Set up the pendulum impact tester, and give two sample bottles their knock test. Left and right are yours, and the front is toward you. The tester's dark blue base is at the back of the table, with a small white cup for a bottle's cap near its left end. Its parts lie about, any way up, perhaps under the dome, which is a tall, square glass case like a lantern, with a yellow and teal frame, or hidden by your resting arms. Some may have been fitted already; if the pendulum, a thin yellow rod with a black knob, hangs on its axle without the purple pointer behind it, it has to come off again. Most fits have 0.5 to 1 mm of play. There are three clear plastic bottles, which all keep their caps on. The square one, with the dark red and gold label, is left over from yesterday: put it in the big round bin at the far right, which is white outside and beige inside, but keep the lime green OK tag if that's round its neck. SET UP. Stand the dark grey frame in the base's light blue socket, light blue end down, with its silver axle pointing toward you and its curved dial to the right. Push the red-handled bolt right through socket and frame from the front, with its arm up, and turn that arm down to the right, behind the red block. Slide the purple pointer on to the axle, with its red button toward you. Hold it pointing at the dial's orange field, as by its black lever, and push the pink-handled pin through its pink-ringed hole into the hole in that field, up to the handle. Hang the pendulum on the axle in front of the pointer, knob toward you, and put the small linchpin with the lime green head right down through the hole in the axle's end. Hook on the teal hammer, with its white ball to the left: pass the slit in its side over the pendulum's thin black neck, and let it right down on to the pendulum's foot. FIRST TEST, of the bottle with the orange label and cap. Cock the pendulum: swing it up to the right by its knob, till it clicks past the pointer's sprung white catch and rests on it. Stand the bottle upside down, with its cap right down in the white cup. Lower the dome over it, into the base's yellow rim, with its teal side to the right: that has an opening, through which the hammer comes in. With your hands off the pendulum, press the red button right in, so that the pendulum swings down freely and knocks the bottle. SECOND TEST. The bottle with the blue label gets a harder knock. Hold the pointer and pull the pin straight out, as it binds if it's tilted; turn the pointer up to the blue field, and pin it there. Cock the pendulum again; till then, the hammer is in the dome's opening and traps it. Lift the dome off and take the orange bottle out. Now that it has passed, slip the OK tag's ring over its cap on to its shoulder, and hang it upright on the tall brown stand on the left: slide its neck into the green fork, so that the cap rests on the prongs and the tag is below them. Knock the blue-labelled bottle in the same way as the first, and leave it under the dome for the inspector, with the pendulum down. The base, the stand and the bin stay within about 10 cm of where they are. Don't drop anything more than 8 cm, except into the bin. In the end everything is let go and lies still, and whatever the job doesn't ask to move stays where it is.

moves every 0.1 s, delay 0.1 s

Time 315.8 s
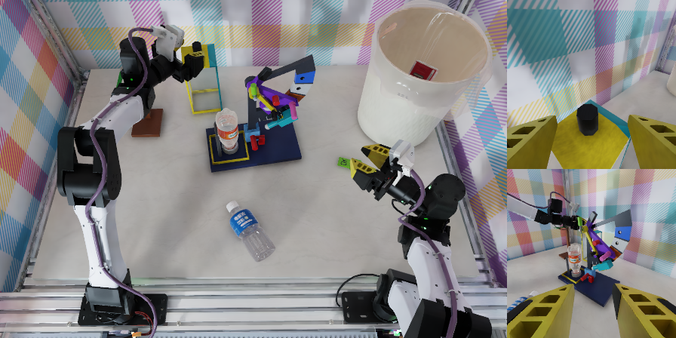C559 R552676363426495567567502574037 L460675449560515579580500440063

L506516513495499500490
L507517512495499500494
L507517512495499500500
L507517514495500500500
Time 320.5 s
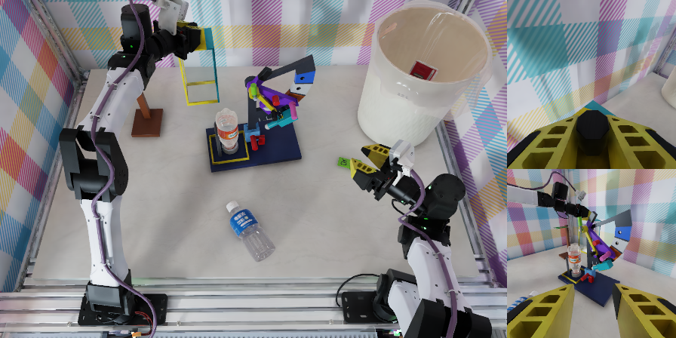C559 R552676363426495567567502574037 L463662452558528577581492442024

L499413469512501499490
L498420472511500499490
L498426473512500499490
L500417463512500499490
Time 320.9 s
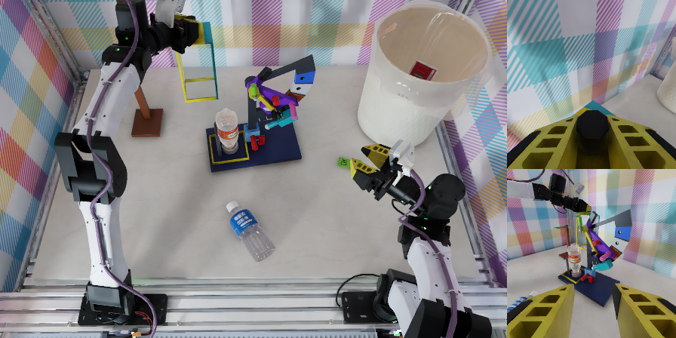C559 R552676363426495567567502574037 L463654449558527577581492442024

L500426466511501499490
L500432470510501499490
L501421462511501499490
L500428465510500499490
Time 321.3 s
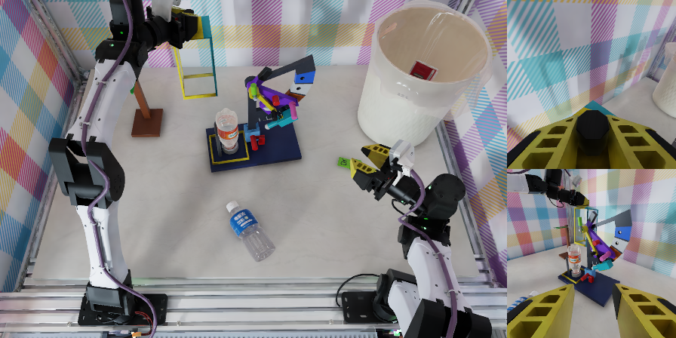C559 R552676363426495567567502574037 L464648446558527577581492442024

L500433468511500499490
L503424456511500499490
L501430461511500499490
L500436465511500499490
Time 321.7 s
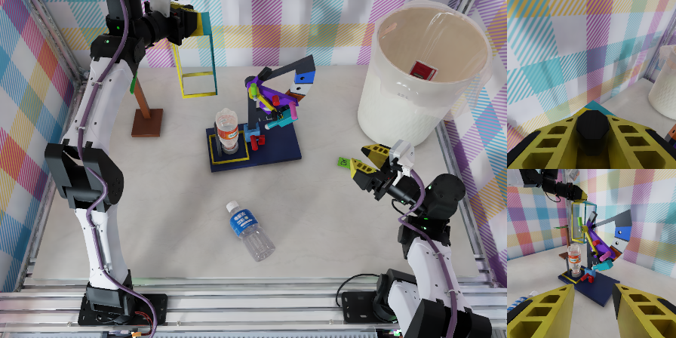C559 R552676363426495567567502574037 L465642441558528577581492442024

L501426456512500498490
L500433461511500498490
L499438465510500498490
L504437460511500498490
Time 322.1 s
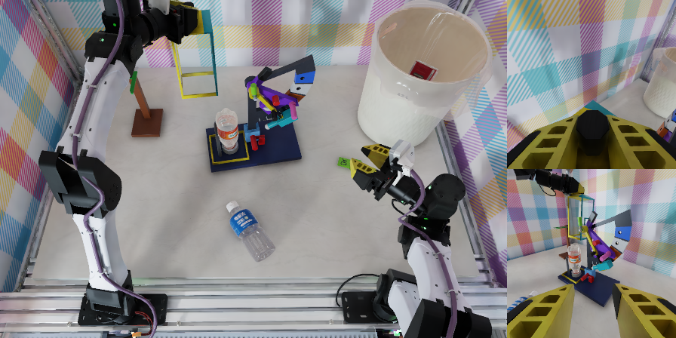C559 R552676363426495567567502574037 L467636436558527577581493441024

L509438452510499498490
L507443455510499498490
L510443451509499497490
L513456452508498497490
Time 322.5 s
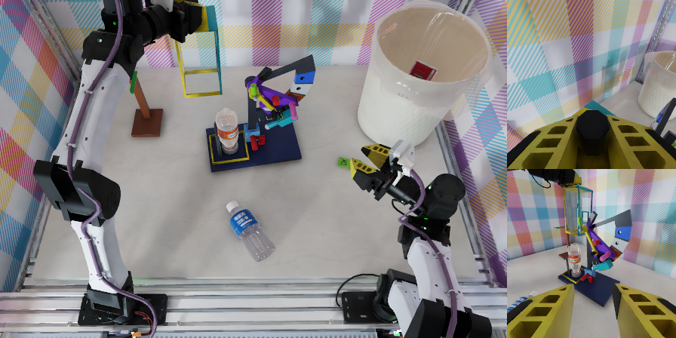C559 R552676363426495567567502574037 L471627427559524577580496440024

L518471453506497497490
L521479454505497497490
L512472467508498496490
L504468474511497495490
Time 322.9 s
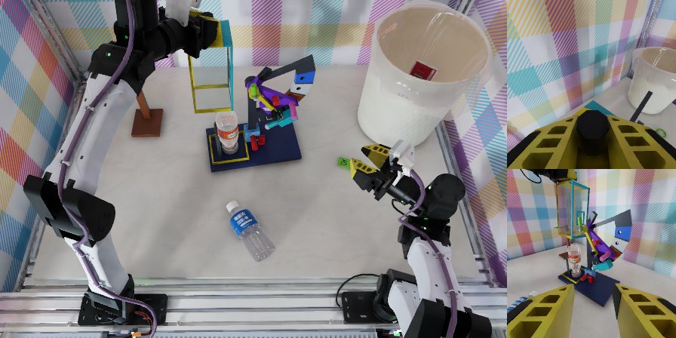C559 R552676363426495567567502574037 L482631416559531574579494439024

L498466477513495494490
L497467476513495494490
L499463476514497493490
L500456479515498492490
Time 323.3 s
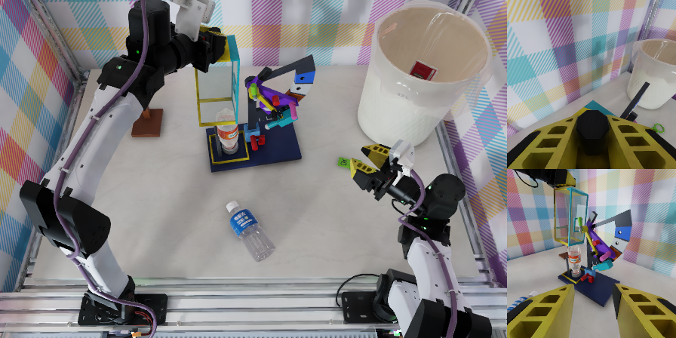C559 R552676363426495567567502574037 L483637412557533576581495442024

L496457484515498492490
L492458487514498493490
L491461488514498493490
L492463487513498493490
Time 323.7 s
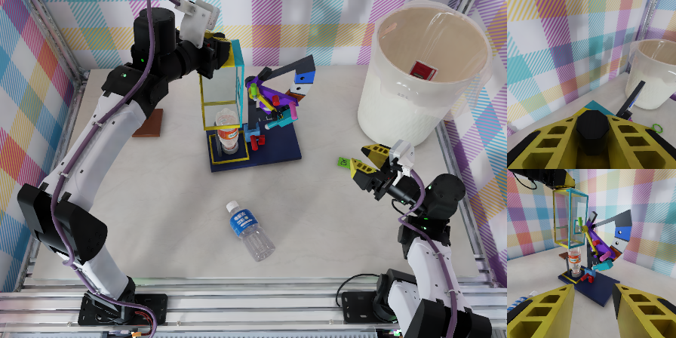C559 R552676363426495567567502574037 L484638412557531576581495442024

L492464487513498493490
L493462487513499493490
L493458487514499493490
L493454487514499493490
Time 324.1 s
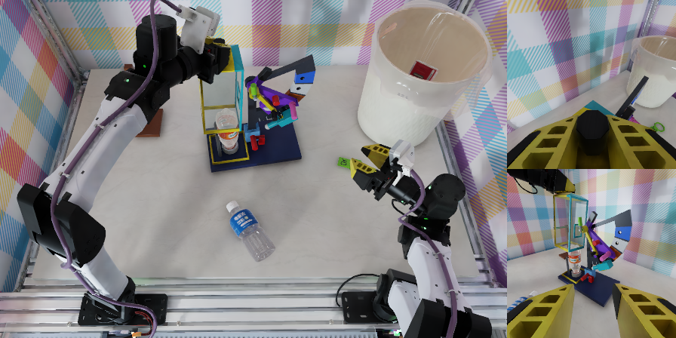C559 R552676363426495567567502574037 L484641412556532577582495442024

L493452487514499493490
L493452486514499493490
L493453486513499493490
L493454486513499493490
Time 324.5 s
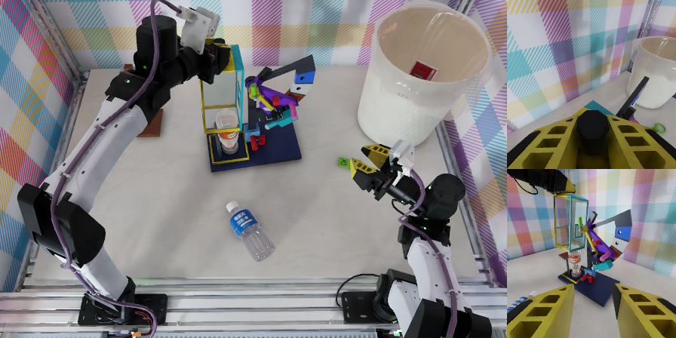C559 R552676363426495567567502574037 L484640411556530577582495443024

L494457488512500494490
L496466491510500495490
L498481496506500497490
L500496501
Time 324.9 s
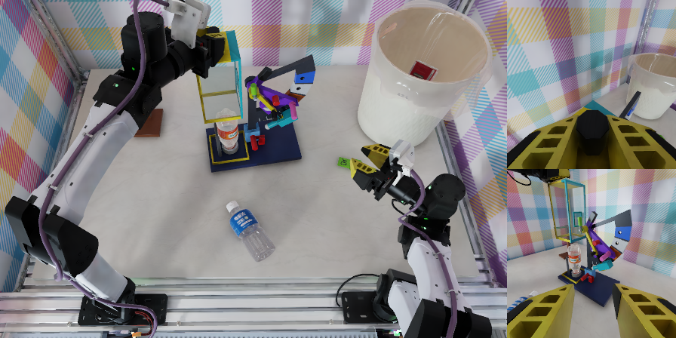C559 R552676363426495567567502574037 L482628408557518580582497442024

L501505503
L501508503
L501508503
L501508503
L501507503
L501507503
L501506503
L501506503
L501506503
L501517503
L501528503
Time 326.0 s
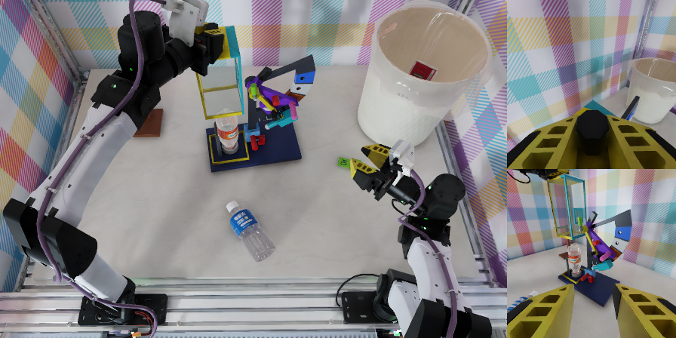C559 R552676363426495567567502574037 L482628408557517580582497442024

L501539503
L501535500
L500523498505500498490
L499511497508500496490
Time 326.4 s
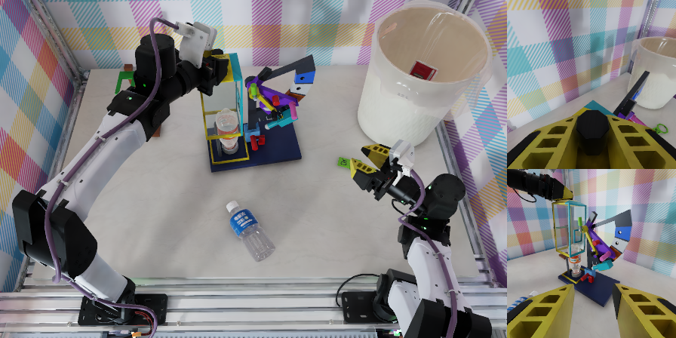C559 R552676363426495567567502574037 L483651410556528578582495443024

L499506497510500496490
L499504496510500495490
L499506496510500496490
L499505497510500496490
